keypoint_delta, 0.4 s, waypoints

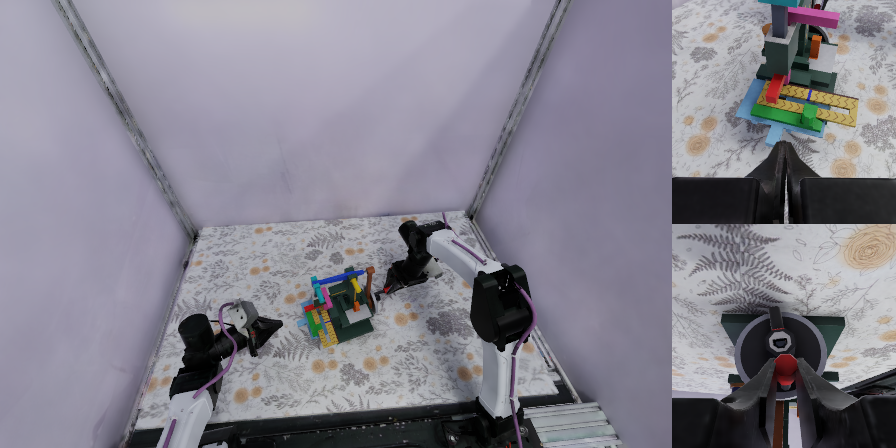R 151 784 482, -25 97 -4, 34 5 -94, 15. L -159 701 334, 80 13 58, 59 -1 -81, 0. Camera 879, -1 72 70, 100 2 0

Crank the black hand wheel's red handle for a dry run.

R489512536500500487497498497 L500500500
